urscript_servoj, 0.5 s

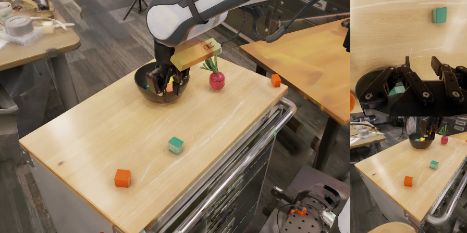R joints 2 3 -5 -124 3 127 1, 542 -20 108, 0 3 -100, 10 99 3, 48. Camera 56 544 686, 48 -58 -66, -77 -64 0
servoj([0.0351, 0.0529, -0.0881, -2.1661, 0.0508, 2.2218, 0.0236])
rq_move(115)

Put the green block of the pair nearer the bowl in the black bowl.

servoj([0.0788, -0.0851, -0.0398, -2.3734, 0.0109, 2.2942, 0.0332])
